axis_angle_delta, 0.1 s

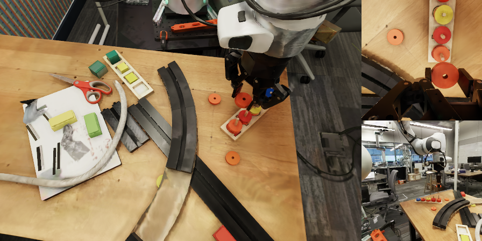R 560 93 145, -1 1 -100, 78 62 0, 36. Camera 805 -63 535, -45 3 -89, 5 100 0

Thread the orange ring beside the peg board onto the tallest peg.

position: 1.2 0.5 -0.6; rotation: -0.66 -0.41 0.63 0.6; gripper: 0.0
